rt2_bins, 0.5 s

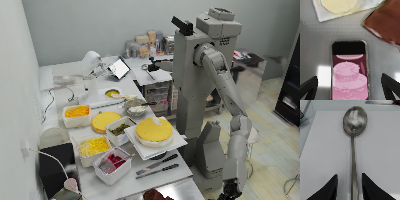R 83 -706 84, 8 -78 -62, -100 -6 -5, 33. L 363 877 64, 57 3 -82, 7 -100 1, 88. Camera 900 1491 1321, -29 -77 -56, -94 35 0

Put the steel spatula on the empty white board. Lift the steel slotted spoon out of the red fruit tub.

0 129 131 129 128 128 131 158 129 124 130 126 128 127 1
